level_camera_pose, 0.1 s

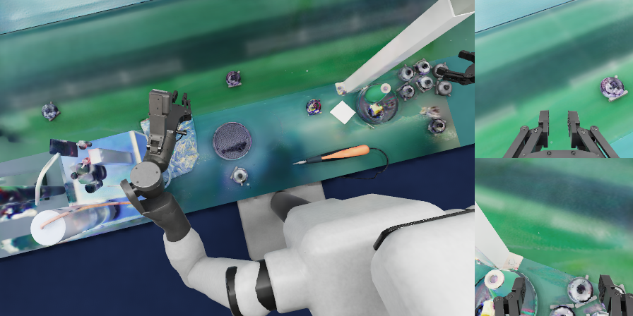R 582 636 296, -49 59 65, 81 3 58, 72. L -155 648 209, 14 46 88, 98 8 -20, 19. Camera 835, 0 100 6, 100 0 0
R646659324451559565581503558072 L461662302514546588598508480019

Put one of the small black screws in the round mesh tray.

L467663300520556581594513467005
